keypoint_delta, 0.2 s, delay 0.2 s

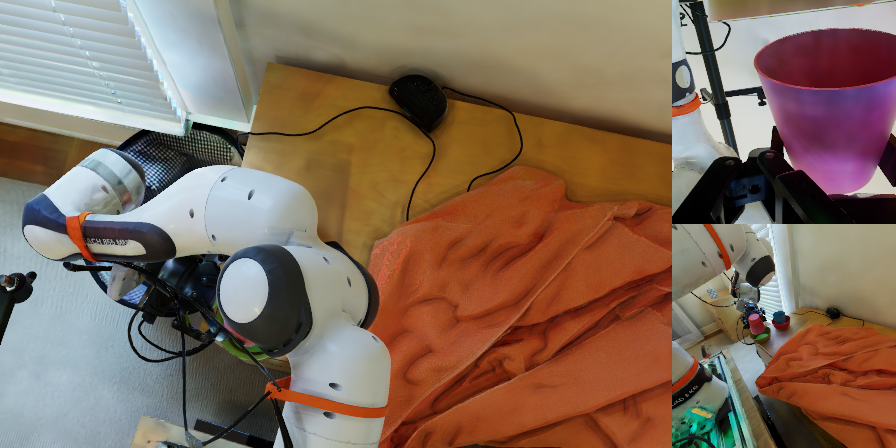R -121 1206 135, 83 -6 -56, 55 -14 82, 63. Camera 1338, 0 97 23, 100 0 0

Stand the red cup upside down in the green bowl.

R501499505518495529476508464
